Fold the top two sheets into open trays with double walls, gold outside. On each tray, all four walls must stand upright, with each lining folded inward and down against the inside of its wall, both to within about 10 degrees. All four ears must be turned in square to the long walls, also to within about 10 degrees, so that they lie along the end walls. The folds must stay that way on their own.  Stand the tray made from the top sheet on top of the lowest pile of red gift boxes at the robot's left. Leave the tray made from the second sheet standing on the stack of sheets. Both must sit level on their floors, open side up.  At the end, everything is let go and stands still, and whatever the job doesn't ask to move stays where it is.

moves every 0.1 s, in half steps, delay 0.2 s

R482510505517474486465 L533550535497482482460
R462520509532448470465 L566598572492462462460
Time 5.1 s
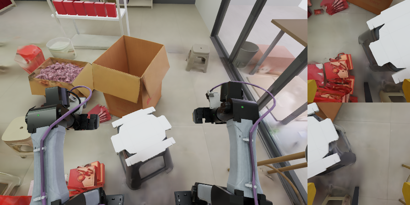C551 R561635336497588548600502504093 L423637330497588547600502504093

R449534504536434463482 L600630584488460450460
R444524504541432462500 L610628585486462448460
R450526508537436465500 L612616579490464449460
R451534510535438467500 L615608576493466448475
R452540509533438466500 L616610574491468447493
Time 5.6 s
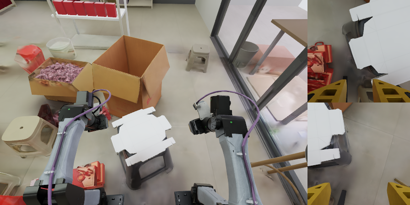C551 R551647333491584554592486537059 L441662340511594534596482520007

R450538508533438466500 L616612572488470448500
R448534507535438467500 L611612569489474453500
R445534509534438469500 L608614566490476457500
R446536507534438469500 L575608549497484474500
R446536507534438470500 L545602537505492491500
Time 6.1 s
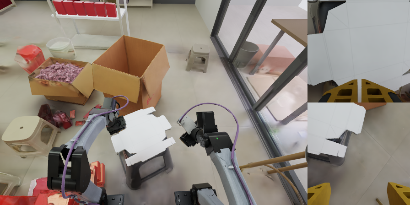C551 R540662330482581556567468567059 L461688350529592525585463539000

R443536508536438471500 L523586515504498499500
R443534508535438473500 L510578503502500501500
R441544509533438472500 L503550497498500501500
R441554509529438471500 L500528492
R438556506529436473500 L501510496
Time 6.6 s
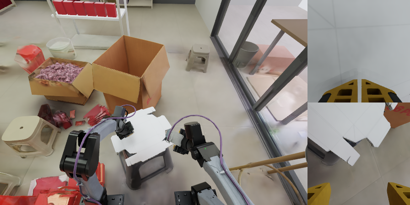C551 R529677327472579555529452583059 L466706351532592522583462541000

R438554506529438473500 L501508496
R438548506531438474500 L501506496
R436544506534436477500 L501504496
R435540510533440481500 L501504496
R435540510534444485500 L501504496
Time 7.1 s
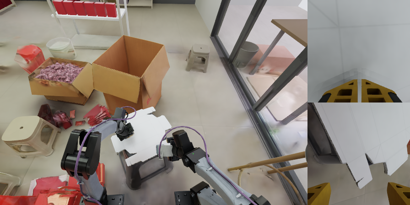C551 R518693323464580548486444582059 L466707351532592523583461541000

R455546510521464492500 L499492502500498500500
R479552508509484498500 L498480508503498497500
R490530512506496502500 L498480508
R490506514509498505500 L498480508
R487486517510498507500 L500480508
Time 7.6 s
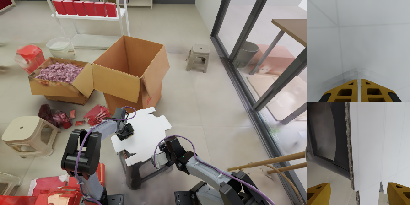C551 R512706321462582543465444575059 L466707351532592523583462541000

R490486514509498505500 L500480508
R493492508505498504500 L500480506
R494492507505498504500 L502480507
R496494505 L502482507
R496496501 L501484504
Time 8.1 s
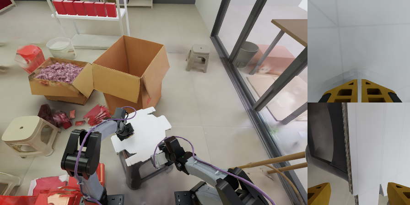C551 R511705323460579546466441573059 L466707351532592523583461541000

L501492502
hold
hold
hold
hold
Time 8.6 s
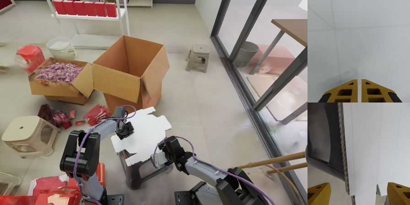C551 R511705323460579547466440572059 L467705352532592524582461541000

R483508522505494506500
R468514543510490509500
R467516540510490509500
R479518529508494509500
R486512519508498509500
R496522507
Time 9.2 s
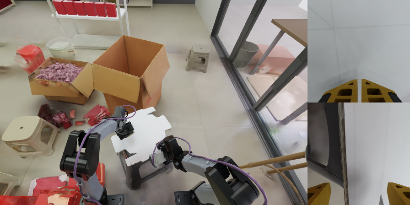C551 R508709327457577546464438570059 L467705351532591524582460541000

R501530498499500502500
R500528500
R499522502498500501500
R498518501
R500516500498502499500
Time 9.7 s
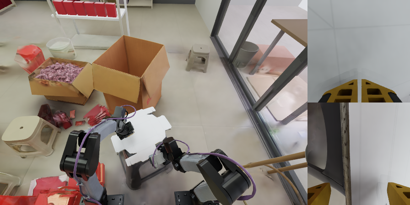C551 R508714327456577547464437569059 L467705351532591524582460541000

R505518497496502499500
R508522494495502496500
R508520494495502496500
R508520494493502496500
R508518494493502496500
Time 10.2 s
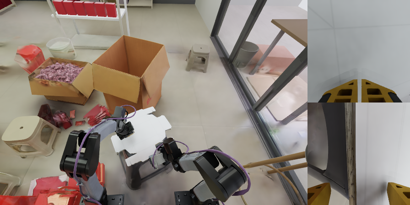C551 R508715327456576547464437569059 L467705351532591524582460541000

R508518494493502496500
R508518494493502496500
R509518492493502496500
R509518492493502496500
R509518492493502496500
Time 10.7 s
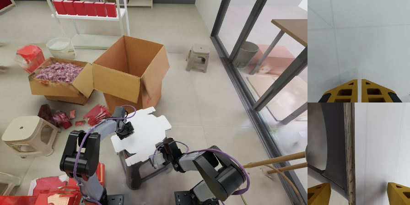C551 R508715327456576548465437569059 L467705351532591524582460541000

R509518492493502496500
R513516485491502495500
R518516476491502495500
R519516470491502495500
R523514463492502493500
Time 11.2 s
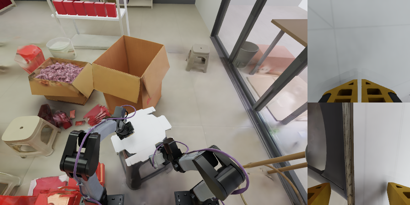C551 R508716327456576548465436568059 L467705351532591524582460541000

R525514459492502493500
R525514459492502493500
R525512464492504493500
R522512467492504493500
R521510471492504493500
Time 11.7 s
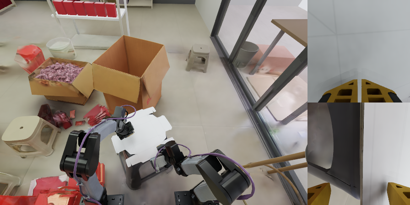C551 R510716323455575548465436568059 L467705351532591524582460541000

R519510472492504493500
R519510472492504493500
R518510474492504493500
R515510479492504493500
R513510483493504496500
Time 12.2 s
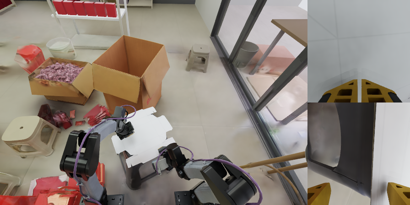C551 R512716320456576548464436569059 L467705351532591524582460541000

R512510487493504496500
R510510486493504496500
R510510486493504496500
R510508486493504496500
R510508488493504496500
R509510490493504494500
R507510492495502494500
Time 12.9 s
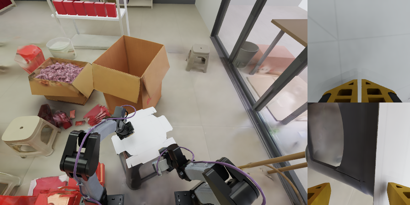C551 R513715319456577547465437570059 L467705351532591524582460541000

R506508493
R506506495
R506506495
R504506495
R504506495
R504506495
R504506495
R504506495
R504506495
R503506497
R503504497
R504478501498504499500 L501500504
R504452507498508499500 L502498507504500499500
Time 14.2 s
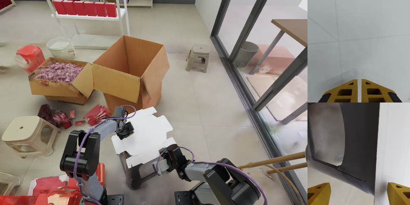C551 R513716319457577547465438570059 L467705351532591524582460541000

R484446491508504509500 L501526504502500499500
R460442488523500521500 L500552500
R453450496526498524500 L500554494
R463466520519498520500 L498560485
R462466551518500518500 L500552487
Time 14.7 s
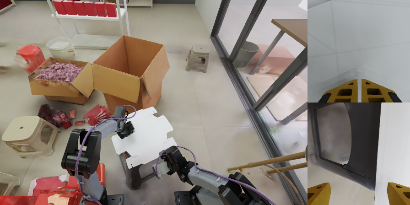C551 R513713310457579543462441571059 L467709353533591526582459540000

R461462555518498518500 L494550484
R455448560523498521500 L487556473
R450434562530498526500 L482562461493502504500
R451436559530496526500 L483562459491502510500
R455440551528496525500 L481562453490502514500
